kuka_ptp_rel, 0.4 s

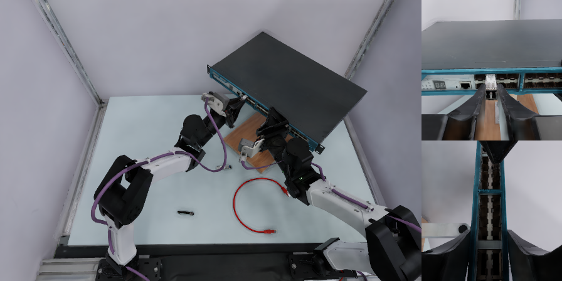R joints 27 75 37 40 6 -90, 397 -156 292, 93 38 4, -3 -2 100, 42. L joints -37 112 71 58 10 0, 448 -64 310, 64 -70 31, -72 -69 -5, 13. Camera -124 20 925, 56 2 -83, -2 -100 -3

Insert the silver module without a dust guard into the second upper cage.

R: PTP_REL {A1 0.07, A2 -0.03, A3 -0.02, A4 -0.01, A5 0.07, A6 0.00}
R: GRIP(34.6)
L: PTP_REL {A1 0.11, A2 -0.13, A3 -0.14, A4 0.04, A5 0.09, A6 -0.03}
L: GRIP(0.4)
